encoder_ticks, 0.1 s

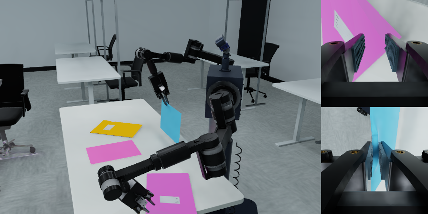R joints 16 97 -37 106 123 -77, 404 -149 256, -31 -21 -93, 76 53 -37, 8. L joints 17 12 -48 62 -108 68, 331 604 44, -28 -54 -79, 52 60 -60, 29. Torso joints 162. Base. Head 0 36. Camera 73 1564 860, 20 -92 -34, -98 -21 0
2234,3154,1622,3259,3449,1167,8,2236,2184,1498,2751,819,2826,29,162,0,0,2048,2048,2452

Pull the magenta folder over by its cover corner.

2234,3154,1622,3259,3449,1167,5,2206,2160,1465,2758,800,2803,29,162,0,0,2048,2048,2452
